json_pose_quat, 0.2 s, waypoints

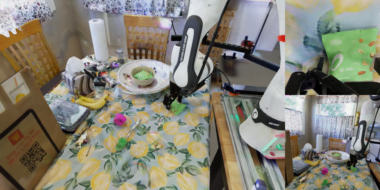R 303 -232 9, 0 1 -100, 64 77 1, 87. Camera 369 456 664, 11 -75 -66, -99 -14 0
{"arm": {"position": [0.303, -0.232, 0.009], "rotation": [0.001, -0.339, -0.941, -0.003], "gripper": 0.087}}

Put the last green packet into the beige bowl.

{"arm": {"position": [0.304, -0.234, 0.003], "rotation": [0.002, -0.338, -0.941, -0.003], "gripper": 0.084}}
